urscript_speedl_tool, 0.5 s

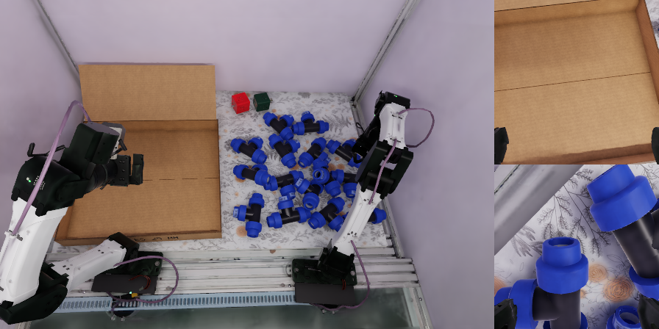R 480 884 570, 1 100 -8, -63 -6 -77, 80. L -260 643 360, 2 78 63, 100 0 -4, 93. Camera 989, 6 87 50, 100 -7 0

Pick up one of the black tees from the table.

speedl(in_tool([-0.002, -0.002, 0.075, 0.05, 0.06, 0.00]), a=5) # right
rq_move(39) # right
speedl(in_tool([0.000, 0.000, 0.000, 0.00, 0.00, 0.00]), a=5) # left
rq_move(0) # left
